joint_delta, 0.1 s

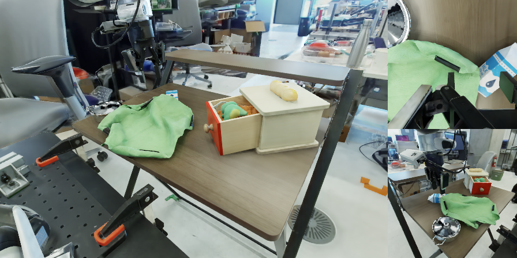R joints 41 41 -22 -98 10 134 104, 625 220 102, 1 -12 -99, 100 4 0, 60. Camera 239 -361 315, 60 61 -52, 70 -72 -4

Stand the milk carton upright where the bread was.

R490581459651550371724504
